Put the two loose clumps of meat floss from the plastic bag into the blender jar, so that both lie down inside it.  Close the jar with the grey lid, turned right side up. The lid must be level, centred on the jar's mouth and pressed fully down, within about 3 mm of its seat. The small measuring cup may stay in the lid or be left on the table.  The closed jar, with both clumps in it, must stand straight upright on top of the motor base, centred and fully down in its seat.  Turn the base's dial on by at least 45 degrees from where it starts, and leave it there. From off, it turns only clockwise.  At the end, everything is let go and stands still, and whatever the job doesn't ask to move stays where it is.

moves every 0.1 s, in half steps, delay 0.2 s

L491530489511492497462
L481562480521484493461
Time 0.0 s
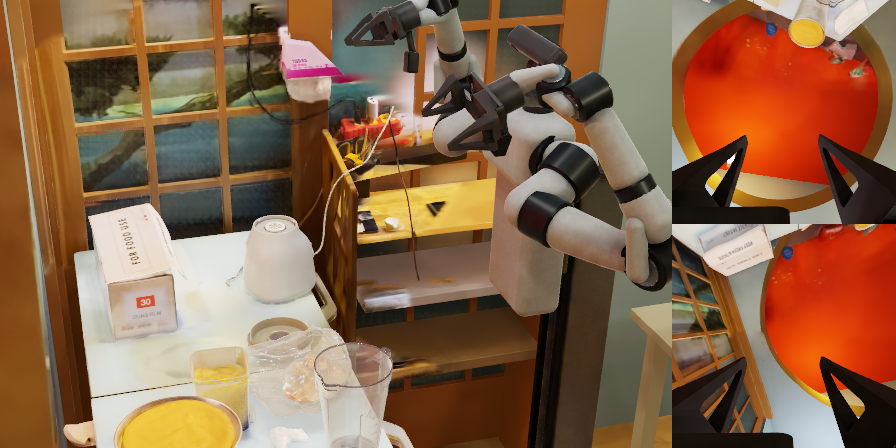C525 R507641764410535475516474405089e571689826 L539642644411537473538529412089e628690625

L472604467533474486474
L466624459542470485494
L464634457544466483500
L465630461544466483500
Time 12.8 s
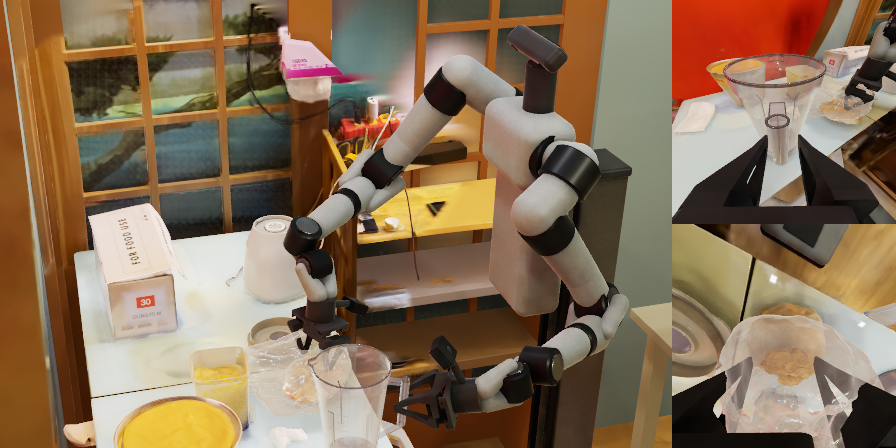C525 R490780688492600495563501423074e524710763 L525755620406525523523500597037e624746683

R500500500500502500460 L500500500502500501477
R500500500500502500460 L502500501500500500485
R502500501500500500460 L502500501500500500485
R500500500500500500460 L501500502500500500485
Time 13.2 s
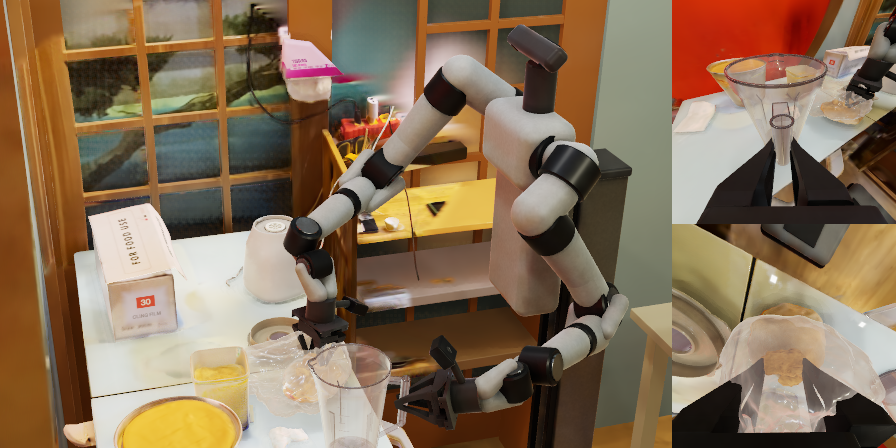C525 R490780688492600495563501423043e524710762 L525755620406525522523500597016e624746683

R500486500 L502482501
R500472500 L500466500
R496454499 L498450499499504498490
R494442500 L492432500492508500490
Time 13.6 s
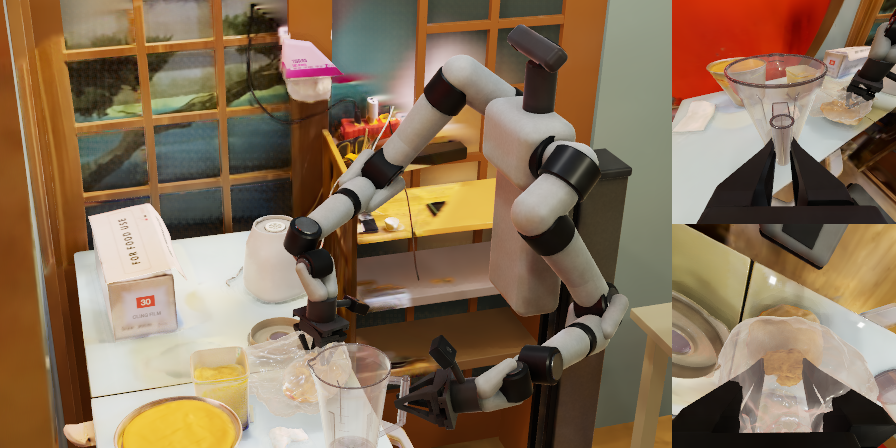C525 R491779688493600495563500422043e524709763 L525754620406526522522498597016e624746683

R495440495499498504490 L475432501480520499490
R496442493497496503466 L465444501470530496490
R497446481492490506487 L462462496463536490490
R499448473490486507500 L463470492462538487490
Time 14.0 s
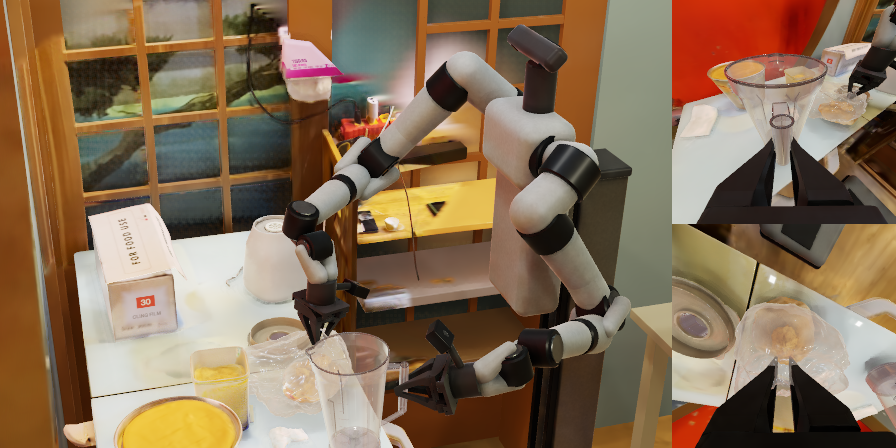C525 R491769687493600494564500423007e522704765 L524747619409532526529503596016e624745677

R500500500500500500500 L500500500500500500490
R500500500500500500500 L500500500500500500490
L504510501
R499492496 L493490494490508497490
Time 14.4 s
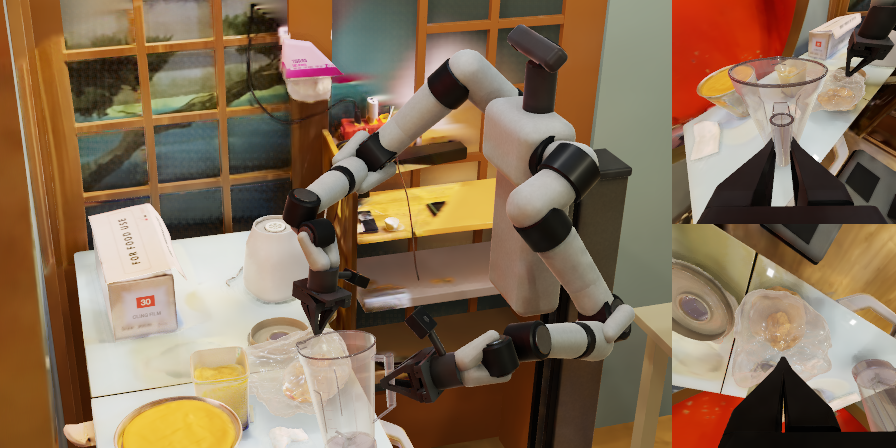C525 R491763684491599490567499426000e521701765 L520744618415540533541513590016e623742665

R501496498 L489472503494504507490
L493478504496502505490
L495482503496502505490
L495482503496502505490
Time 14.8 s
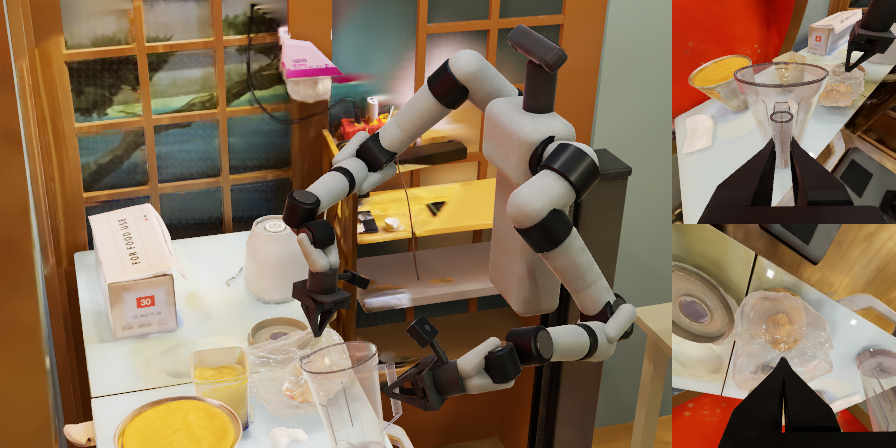C525 R491763684491599490567499426000e521701765 L521747617417543534543511590016e623742666

L496488501
L496492499
L498494499
L498496499
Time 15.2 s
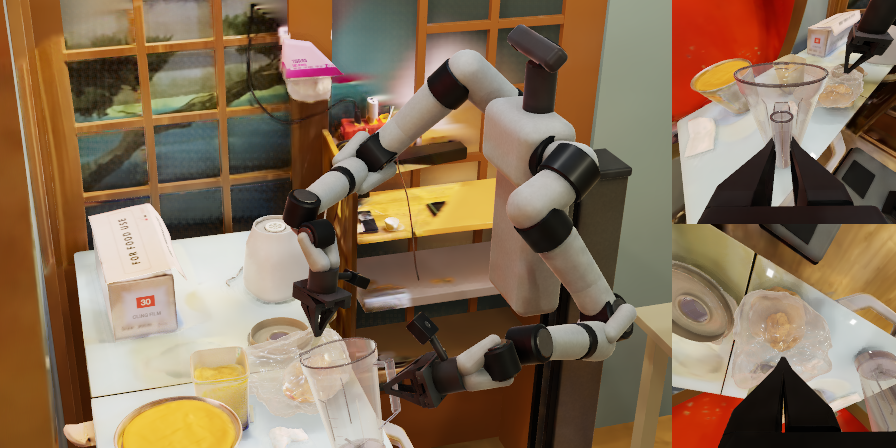C525 R491763684491599490567499426000e521701765 L520746618416542534543513589016e623742666

hold
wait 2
R500500500500500500540 L501486504502496507490
R500500500500500500540 L501472511504492514490
R500500500500500500540 L492470508494502507490
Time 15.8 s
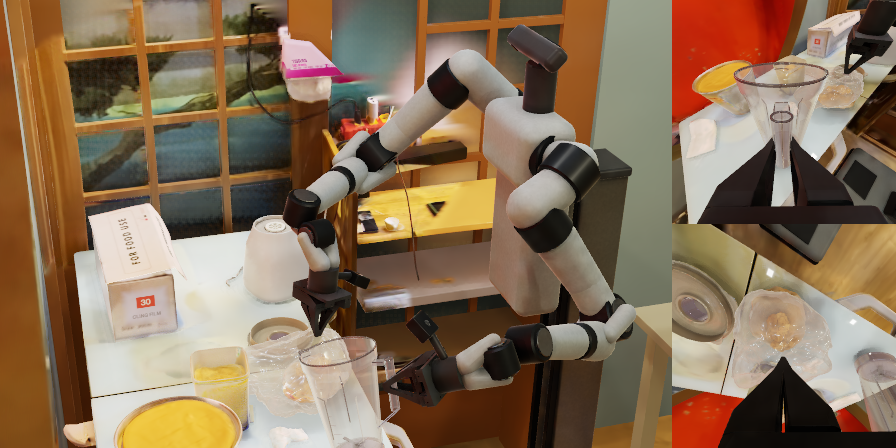C525 R491763684491599490567499426008e521701765 L520744618415540534542514590016e623742666

R500500500500500500540 L483480502482514497490
R500500500500500500528 L472484494470528488490
R500500500500500500514 L466484497463536484490e495456397
R503510511502506499500 L467488493462538481490e496442389
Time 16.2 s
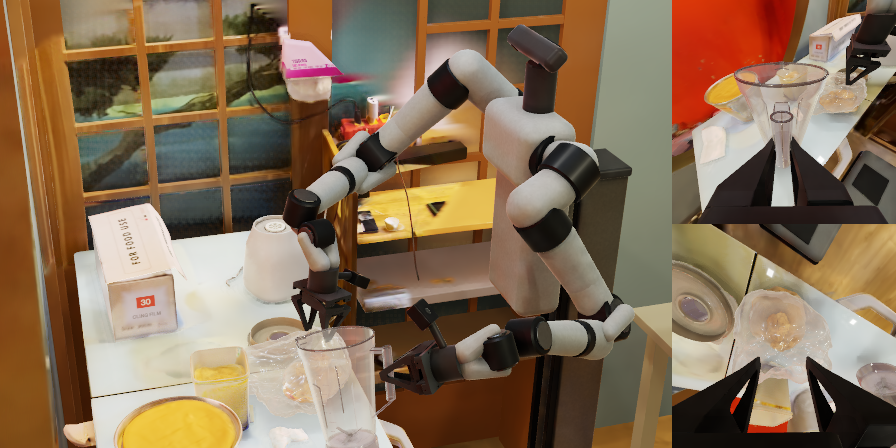C525 R491762684491599490567499426067e521701765 L517738617416542535547524585016e622740661

R508518523507510496500 L470488490460536481490
R505534520507510498500 L468488487460534479490
R499546510504506499500 L468488487460534481490
R498554501 L469486485462534481490e474412408
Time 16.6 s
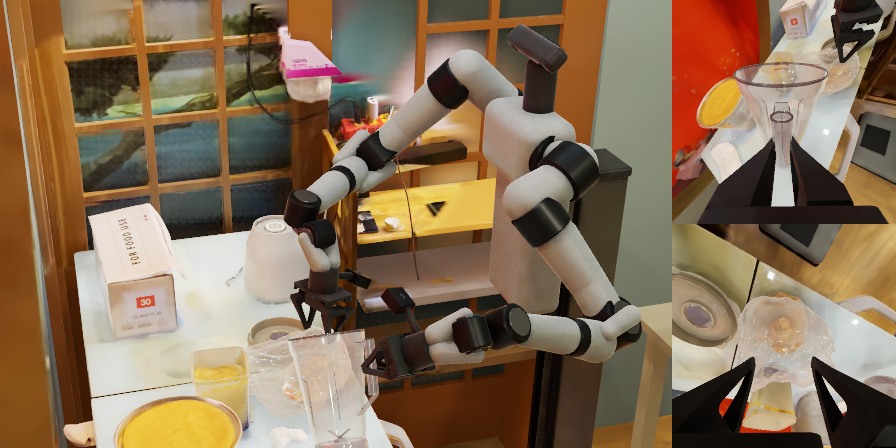C525 R492765687491599493565500424068e521702766 L510736617433562541570536562016e619729642

R499552496 L470486481462534481490e473398410
R500548494 L469484479459534482490
R500550494 L466478474457532484490
R501542496 L475482477466522487490
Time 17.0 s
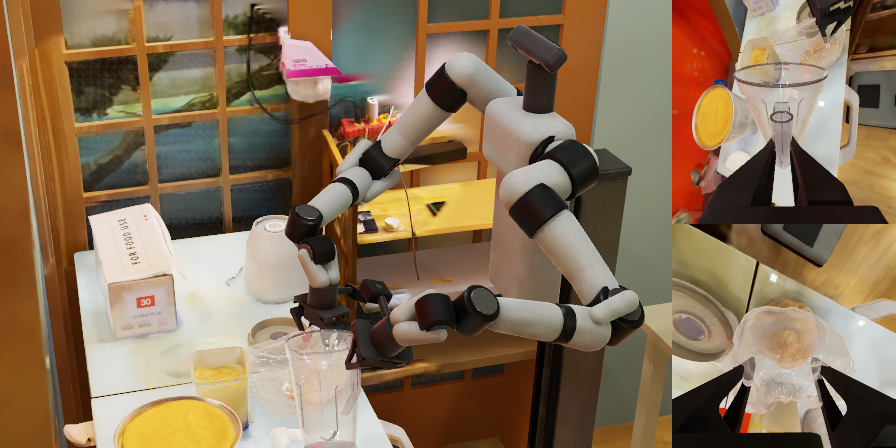C525 R491773687491599494563501423068e523706765 L504734616450577539585538535016e614716629

R503530497 L485482479476514489490e479420465
R503514497 L494492484487506494490e494446478
R501506498 L500496485494500498490
L502500486
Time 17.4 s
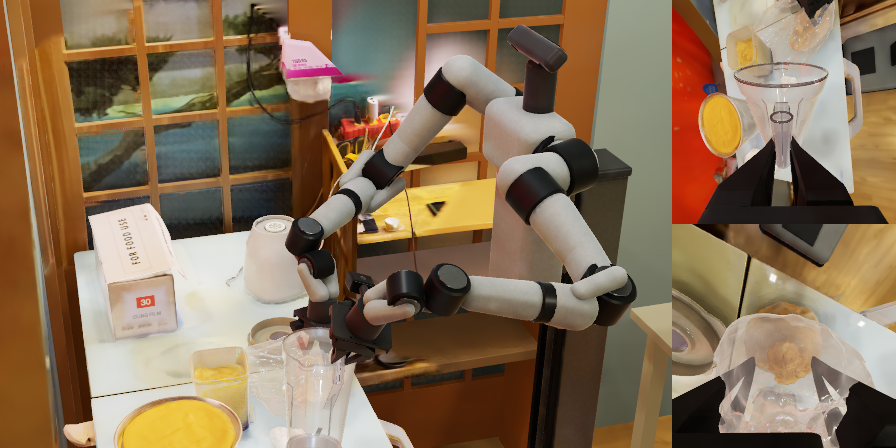C525 R491780687491599494563501423068e525710762 L500731614461587531592536514016e607702620

L501502488
R500504500 L501504490
L501504490
L502502492
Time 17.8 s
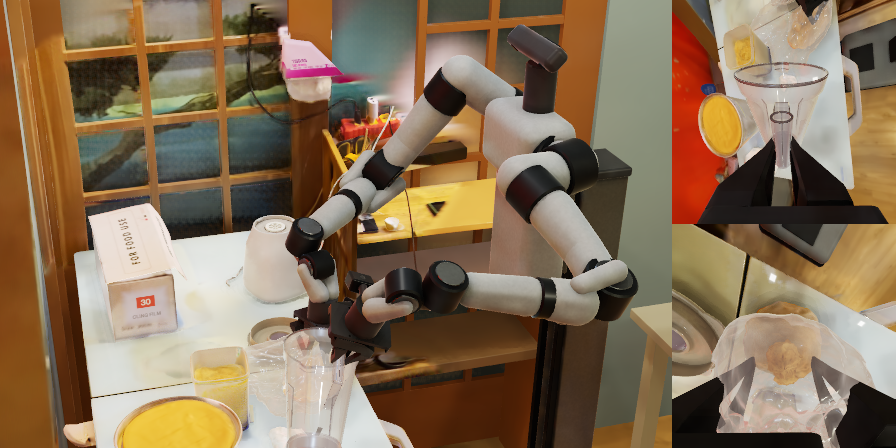C525 R491780686491599494563501423068e525710762 L500731614462587530592536513016e607700619

L502502494
L501502496
hold
hold
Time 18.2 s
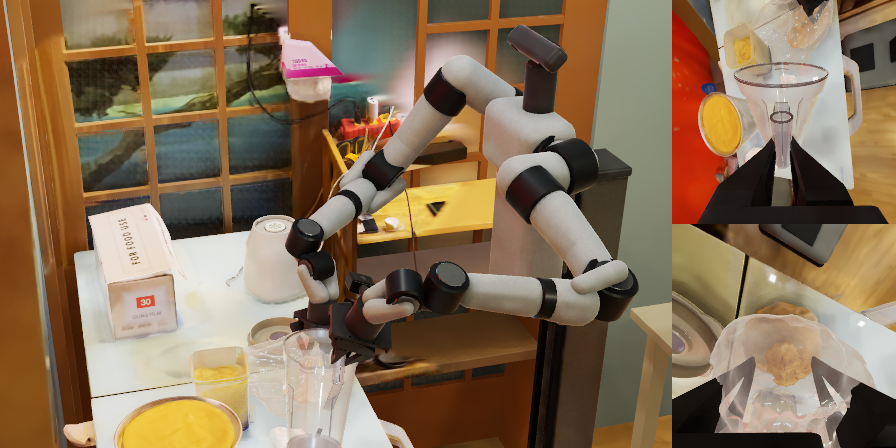C525 R491780686491599494563501422068e525710762 L500731614462587530592536513016e607700619

hold
hold
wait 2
R500500500500500500460
R500500500500500500460
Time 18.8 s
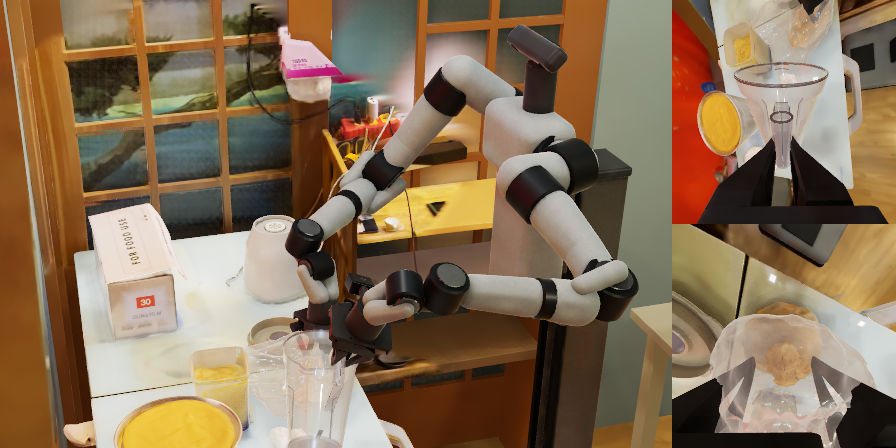C525 R491780686491599494563501422068e525710762 L500731613462587530592536514016e607700619

R500500500500500500460
R500500500500500500465
R500500500500500500471
R500500500500500500471
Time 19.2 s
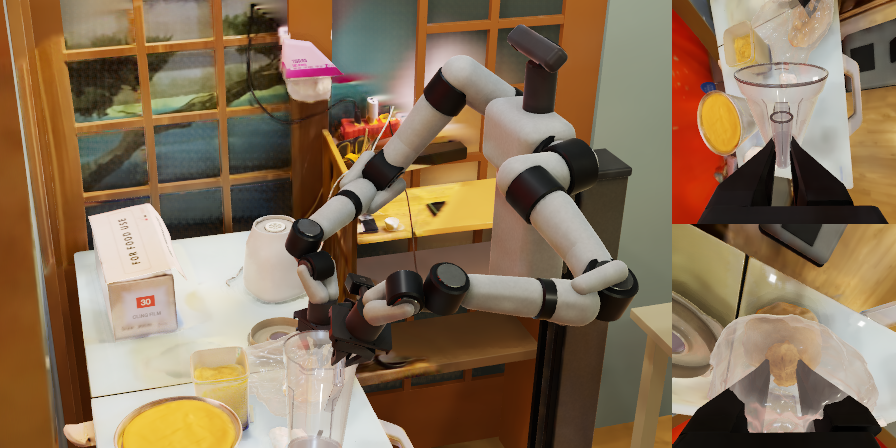C525 R491780686491599494563501422029e525710762 L500731613462587530592536514016e607700619

R500500500500500500471
R500480500
R500458500
R499430496498498501490
R495414496
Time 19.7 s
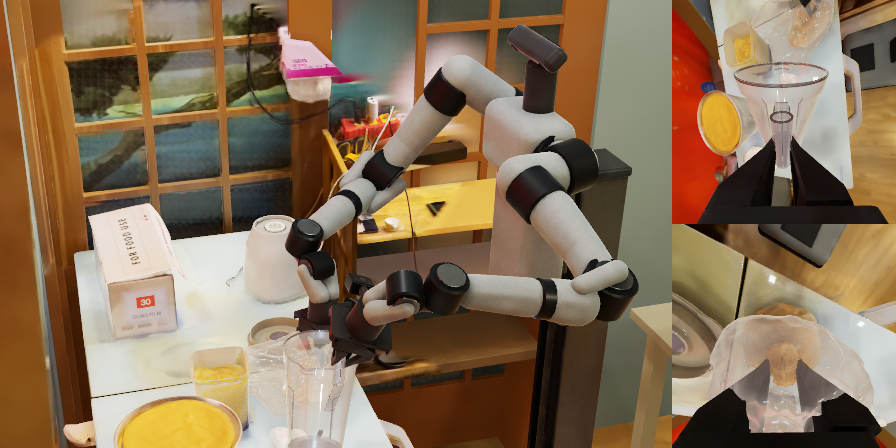C525 R491779686493600494563500422029e524709762 L500731613461587530592536514016e607700619

R498414477490488507490
R499418460480478513490
R504426433466464518490
R506434419459458520490
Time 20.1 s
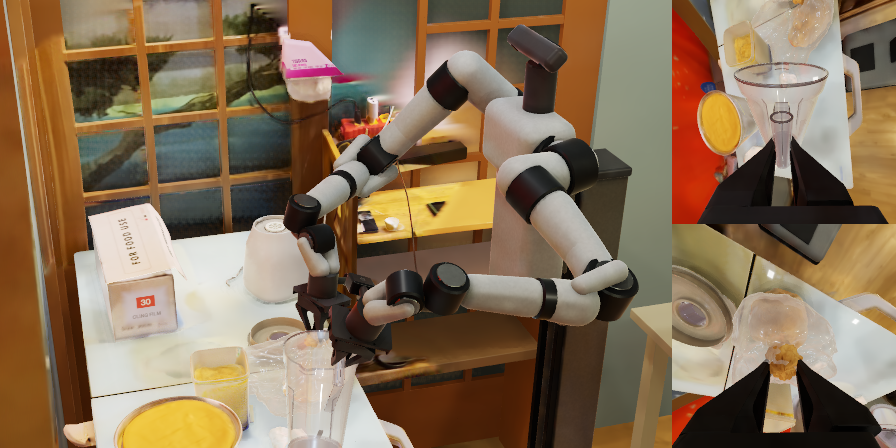C525 R491763683490599488567498426029e522704764 L500731613461587530592536514016e607700619

R516442407457454519490
R527436395453452518490
R524430392452450518490e478448513
R513418394447446525490e458402526
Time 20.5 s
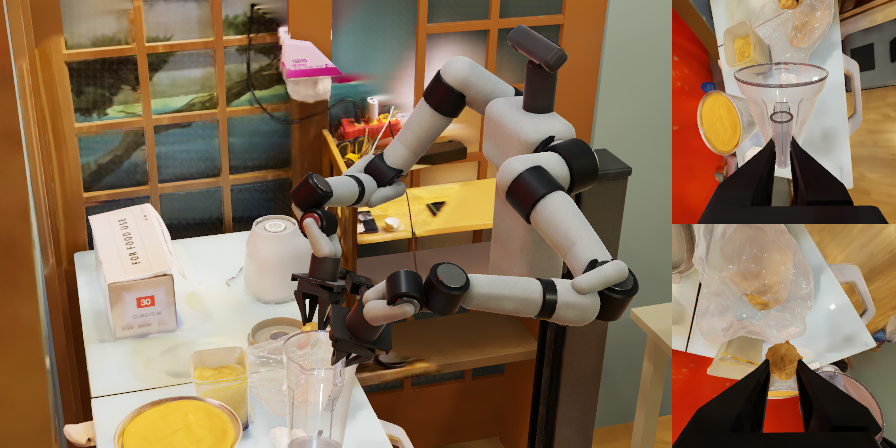C525 R490751668483590460586493449029e524710760 L500731613461587530592536514016e607700619

R494428426460456526490
R487458463478474519490
R494488486492490506490
hold
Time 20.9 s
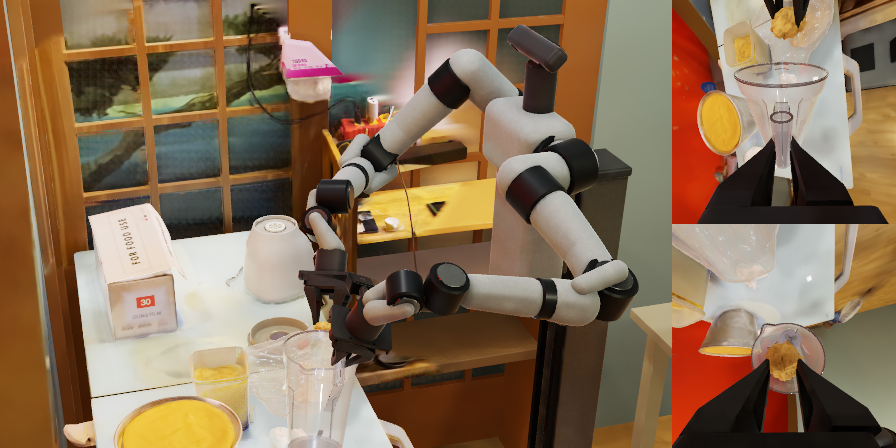C525 R494738649490571430598494480029e521701761 L500731613461587530592536514016e607700619

hold
hold
hold
R502510486
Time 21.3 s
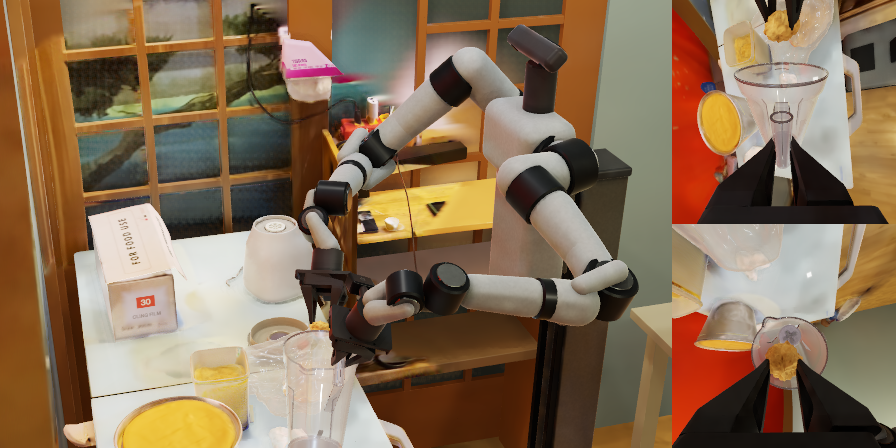C525 R493737648491569428598495483029e520698760 L500731613461587530592536514016e607700619

R504520472
R505530454
R507526438498500499490e501480442
R503526437
R503524437
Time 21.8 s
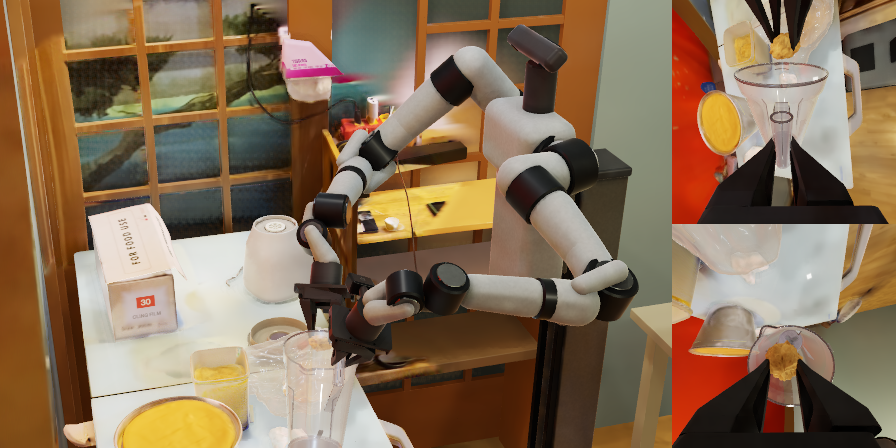C525 R493744642491570429598495482029e520697754 L500731613461587530592536514016e607700619

R503518451
R506512464
R501500480e501478480
R502498492e498482491
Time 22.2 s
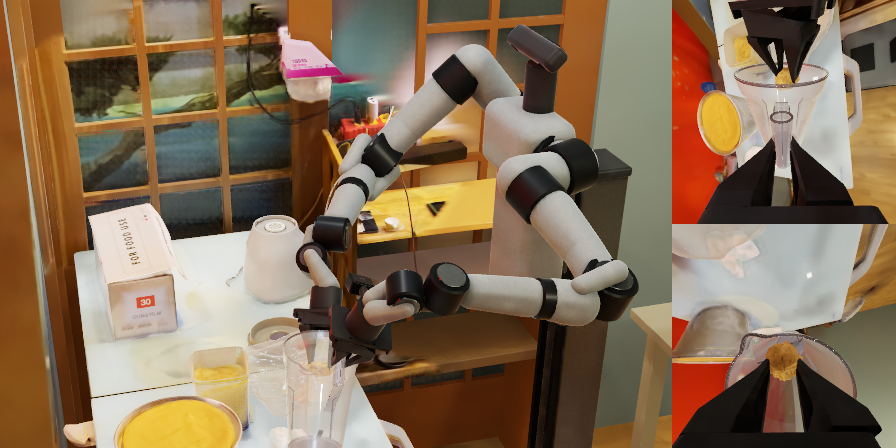C525 R493749633491570429598494481029e521694745 L500731613461587530592536514016e607700619

R501494496
R499496498
R501496498
R501496498
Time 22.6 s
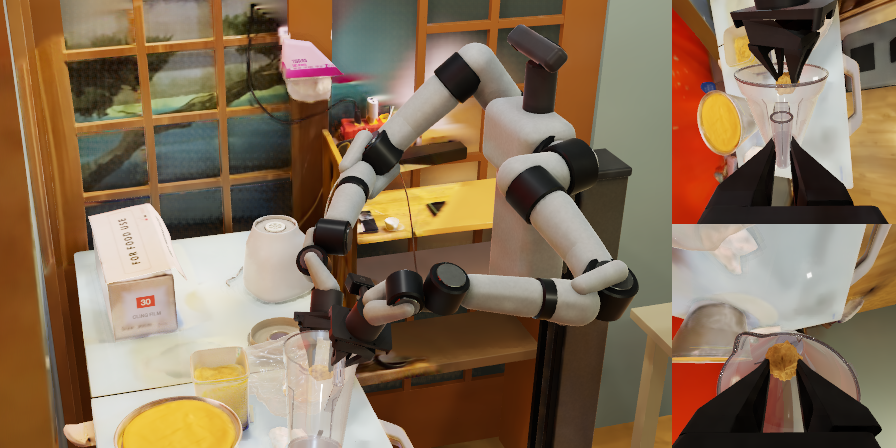C525 R493749632491570429598495483029e521692743 L500731613461587530592536514016e607700619

hold
hold
hold
R500500500500500500514
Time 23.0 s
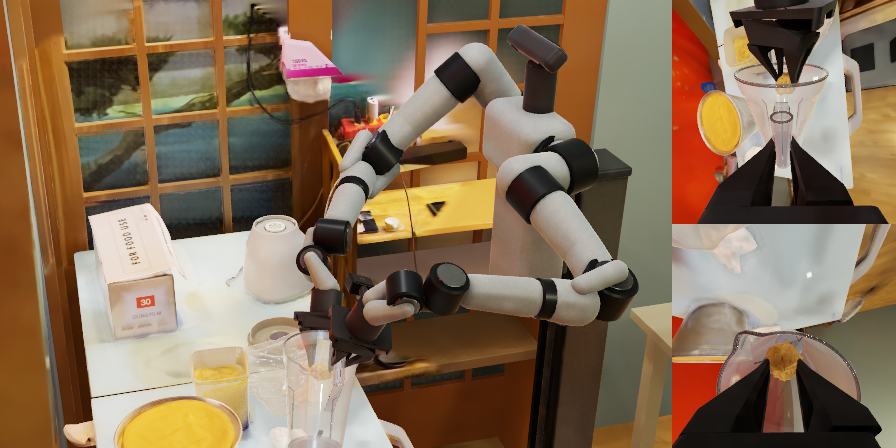C525 R493749632491570429598494482029e521692743 L500731613461587530592536514016e607700619

R501500498499500502513
R501500498499500502512
hold
hold
hold
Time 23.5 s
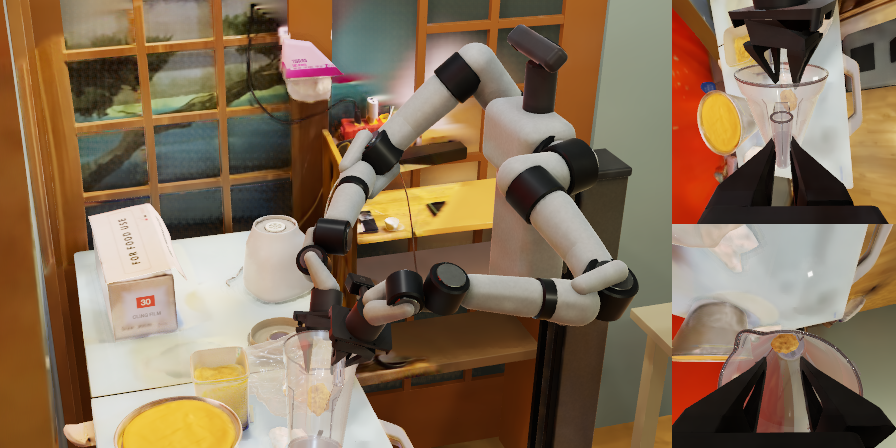C525 R493749632491569429598495482040e521692743 L500731613461587530592536514016e607700619

hold
R500488521
R503474542
R495466571502504499500
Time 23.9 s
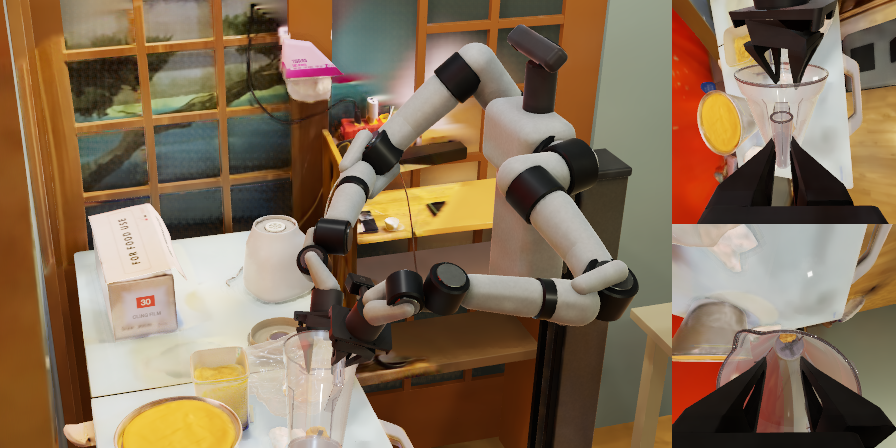C525 R494747631491568428598495483040e520691746 L500731613461587530592536514016e607700619

R489470592505510497500e480450586
R484492589511526491500e487460575
R475508576516542486500
R478528563520556479500
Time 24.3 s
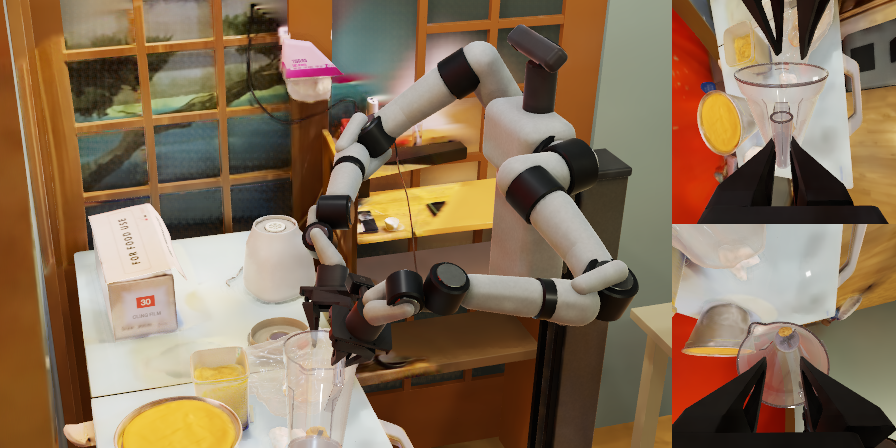C525 R494742646488571431597493476040e518688757 L500731613461587530592536514016e607700619

R488544559522562473500
R488550557523564471500
R484548558523566471500
R484544556520566472500e511542513
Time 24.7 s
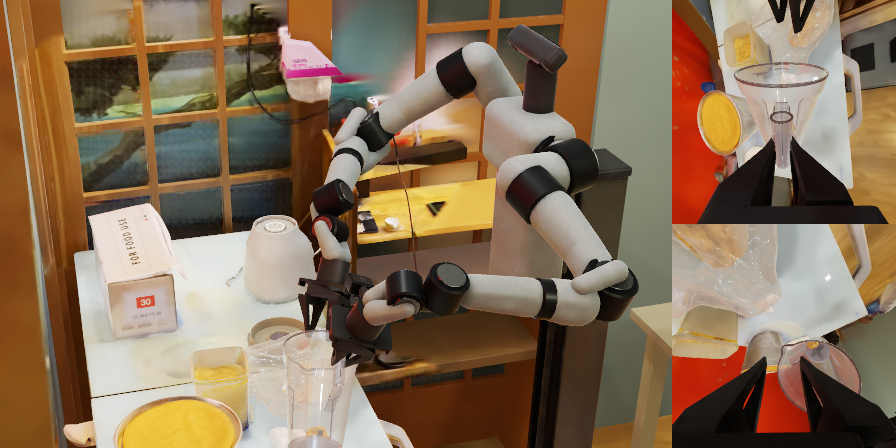C525 R491748658475584451576485437040e518690764 L500731613461587530592536514016e607700619

R487542554520564472500e511544511
R489548555521566470500
R489548555523566471500
R487546554523566471500
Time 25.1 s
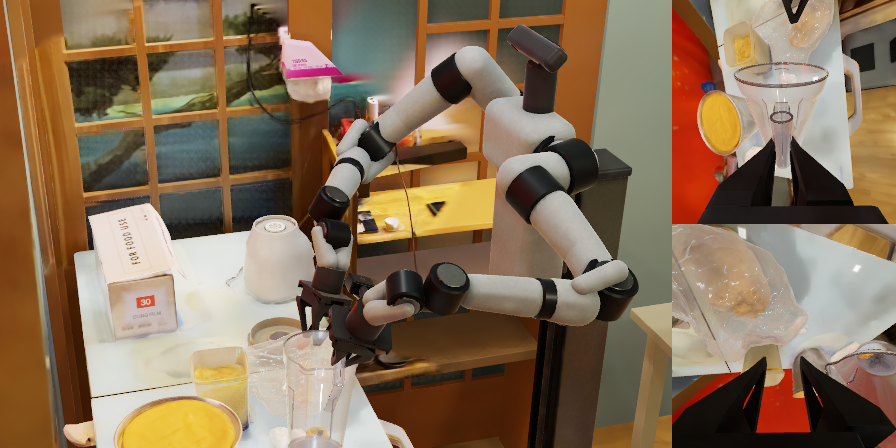C525 R488755667474593473541485410040e520696766 L500731613461587530592536514016e607700619

R485546554522566473500
R494536538516548480500
R497526524511532484500
R499512510505516491500
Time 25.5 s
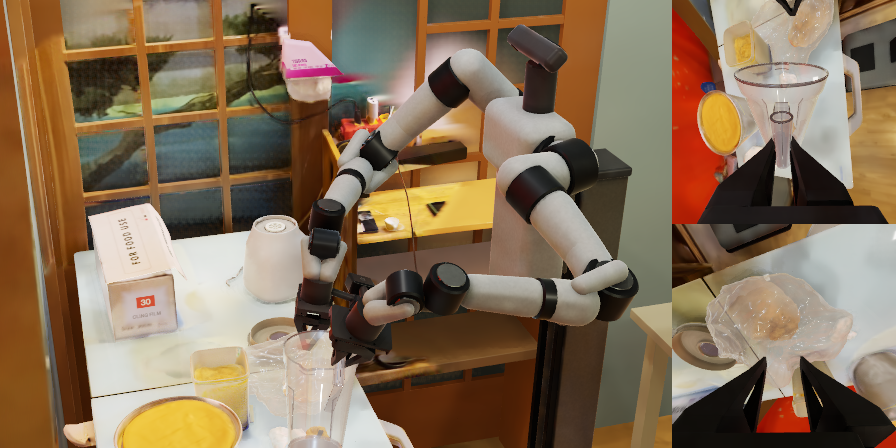C525 R486765679486599500491499400040e521701766 L500731613461587530592536514016e607700619

R498504501501506496500e497490497
Re496488499
R496500501
hold
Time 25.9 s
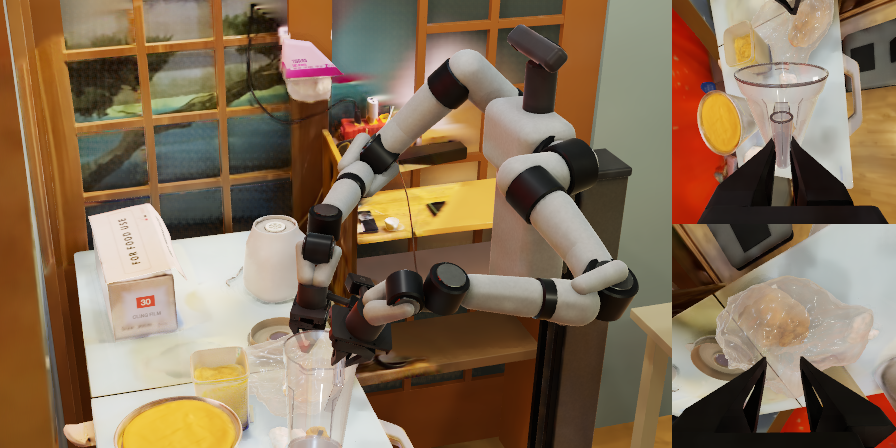C525 R486766681490599503485501401040e522702765 L500731613461587530592536514016e607700619

hold
hold
hold
hold
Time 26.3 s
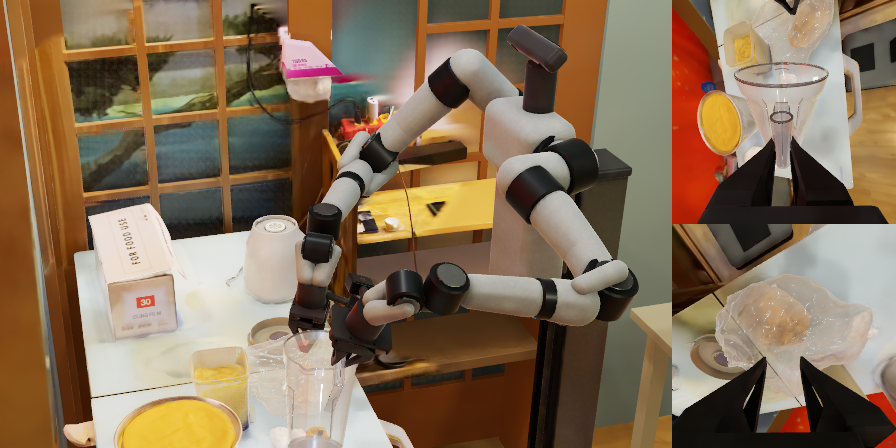C525 R485766680490599503485501401040e521701765 L500731613461587530592536514016e607700619

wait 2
R497512497500516500506
R495526496500530500506
R495542495500536500500
R498552493500536500500e507516475
R497554495500524500500e504508476
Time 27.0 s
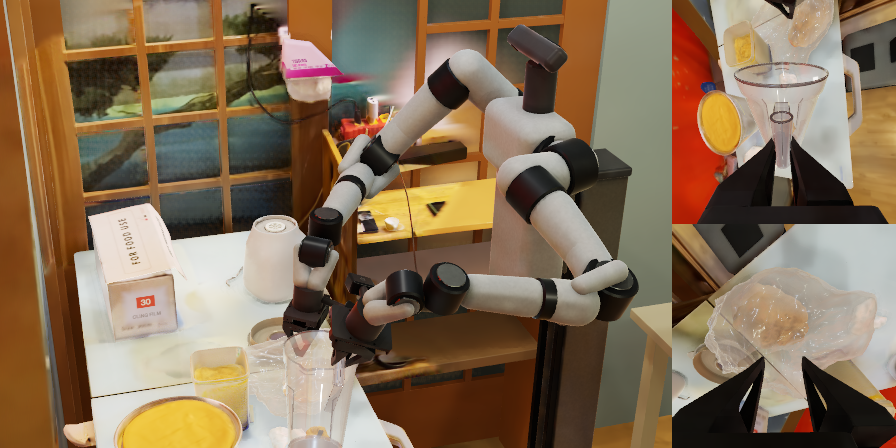C525 R484769680491600503470500404045e522702763 L500731613461587530592536514016e607700619

R497546495500508500500
R497530495
R499520496
R501510496
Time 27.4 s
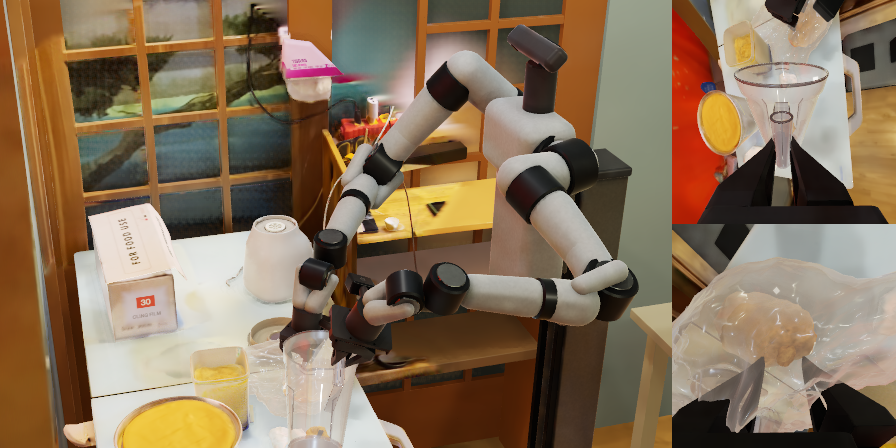C525 R484779680492600505457501410045e523705760 L500731613461587530592536514016e607700619

hold
hold
hold
hold
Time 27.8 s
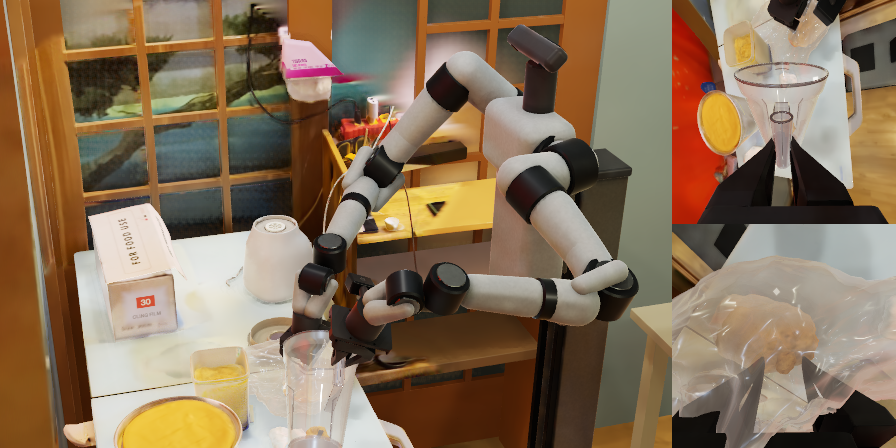C525 R484781680493600505457501410045e524706759 L500731613461587530592536514016e607700619

hold
hold
hold
R500500500500500500495
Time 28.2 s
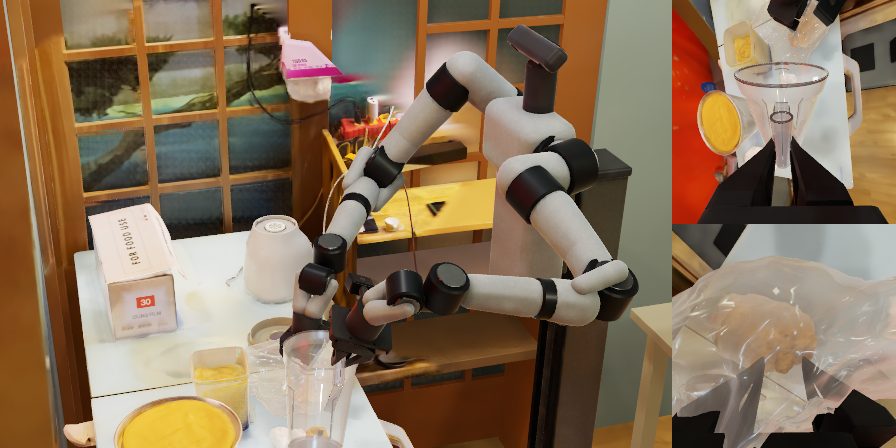C525 R484781680492600505457501410045e524706759 L500731613461587530592536514016e607700619

R500500500500500500495
R500500500500500500492
R500500500500500500492
R500500500500500500492
R500500500500500500492
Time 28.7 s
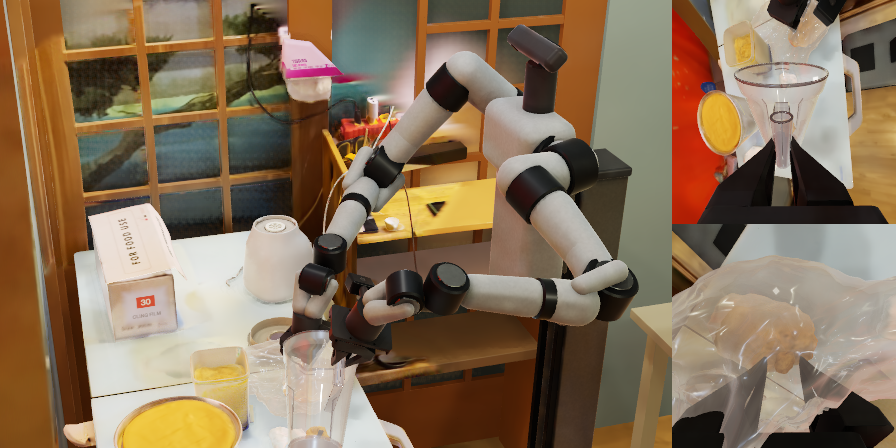C525 R484781680492600505457501410035e524706759 L500731613461587530592536514016e607700619

R500500500500500500492
R500500500500500500492
R500500500500500500492
R501500498500500500492
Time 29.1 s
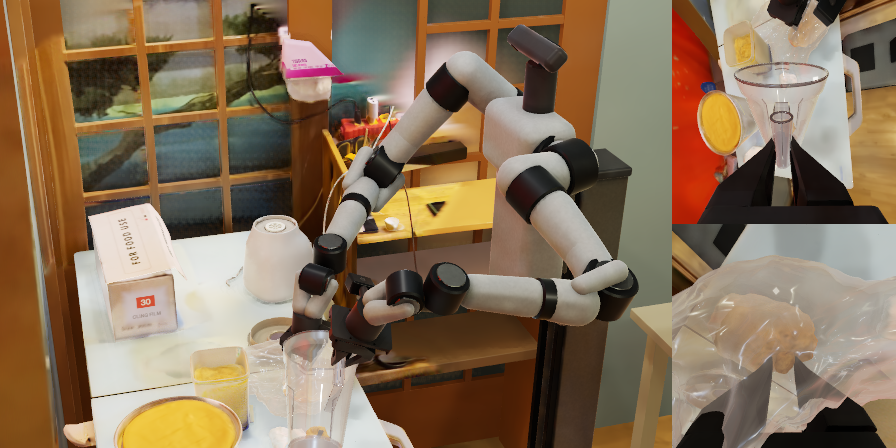C525 R484781680492600505457501410023e524706759 L500731613461587530592536514016e607700619

R500500500500500500492
R500500500500500500493
R499500502500500500494
R499500502500500500495
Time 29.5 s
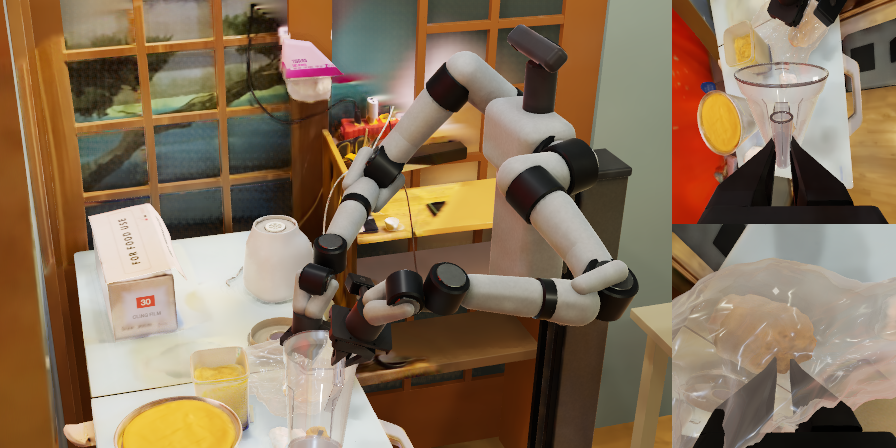C525 R484781680492600505457501410015e524706758 L500731613461587530592536514016e607700619

R499500502500500500495
R500478500500500500506
R500456500
R501430498499498502500
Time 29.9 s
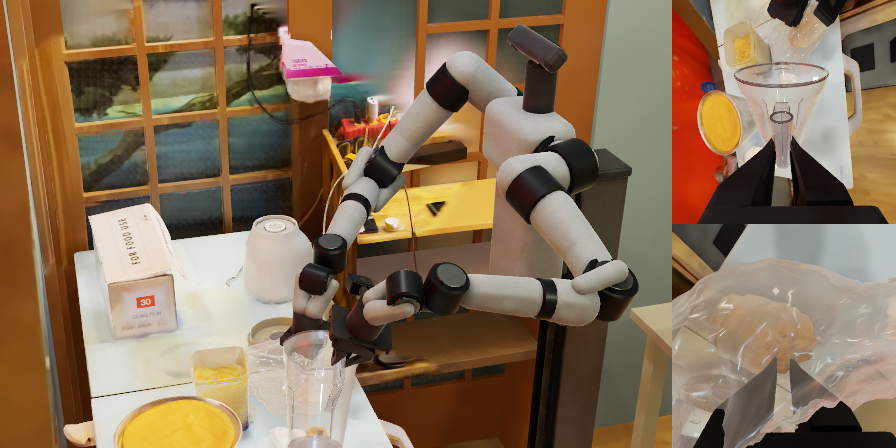C525 R484781679492600505458501409014e524706759 L500731613461587530592536514016e607700619

R498416499499496502500
R500422492496482507500
R502436486492470512500e482446520
R509452475488452520500e486448521
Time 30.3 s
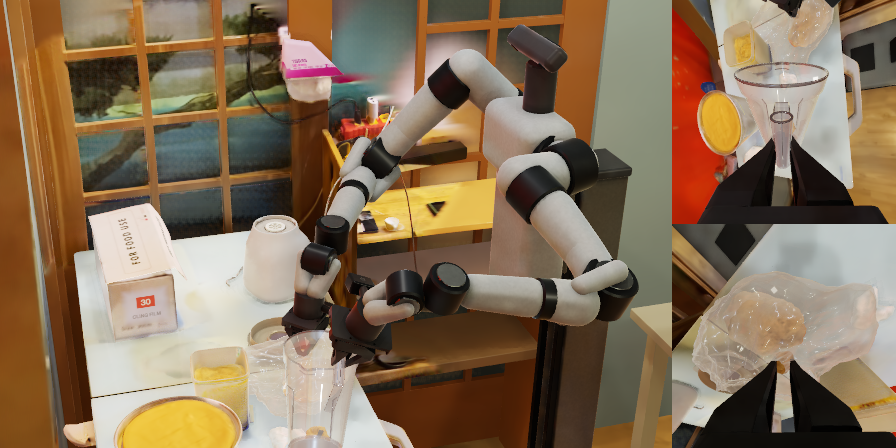C525 R484768678490599503462499408014e522701762 L500731613461587530592536514016e607700619

R509458467487440525500
R511462461486436527500
R514468464486436527500
R510464463484436527500
